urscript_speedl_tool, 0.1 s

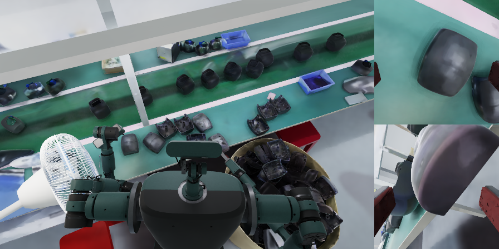R 226 1275 456, -53 21 82, 47 88 8, 66. L -399 1161 513, -1 95 30, 77 -19 62, 86. Camera 1305, 0 89 46, 100 0 0

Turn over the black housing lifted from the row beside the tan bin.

speedl(in_tool([0.010, 0.016, -0.018, 0.37, 0.25, 1.02]), a=5) # right
rq_move(59) # right
speedl(in_tool([0.000, 0.000, 0.000, 0.00, 0.00, 0.00]), a=5) # left
rq_move(0) # left
